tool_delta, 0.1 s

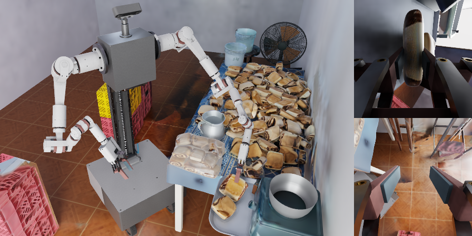R -233 1052 1076, 49 87 -12, -25 0 -97, 50. L 313 1190 1159, -28 58 -77, -20 -82 -54, 25. Base. Head 0 52. Camera 1324, 0 56 83, 100 0 0

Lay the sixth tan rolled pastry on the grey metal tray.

R500500500500500500501 L500500500500500500499 B500500500 E500499
